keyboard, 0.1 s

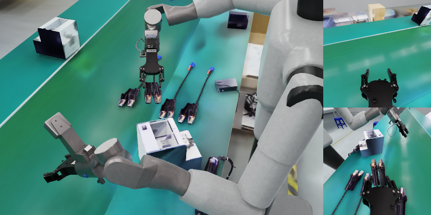R -37 674 932, 1 57 -82, -100 2 1, 51. L -288 683 557, -69 57 44, 54 0 84, 70. Camera 797, 0 64 76, 100 0 0

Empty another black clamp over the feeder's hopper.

R> d1 r14 s19 q3 x42
